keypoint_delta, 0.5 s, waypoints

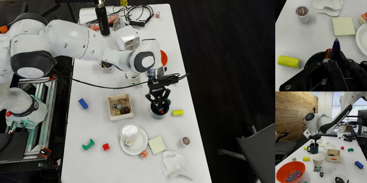R 113 853 346, 20 75 -63, -95 -1 -31, 12. Camera 999, 0 89 45, 100 1 0

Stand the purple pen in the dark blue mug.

R490518503489504501512504508
